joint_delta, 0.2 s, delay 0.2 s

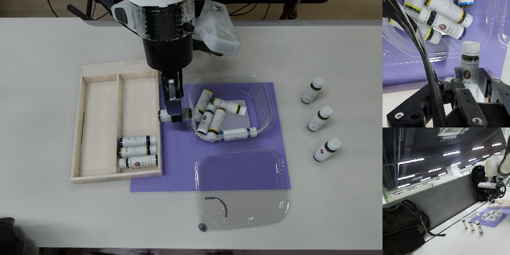R joints -61 39 41 -128 -62 165 115, 574 -111 92, 30 5 -95, 95 6 30, 22. Camera 836 -81 553, -44 0 -90, 1 100 -1

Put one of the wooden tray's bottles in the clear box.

R561479572514611338490478
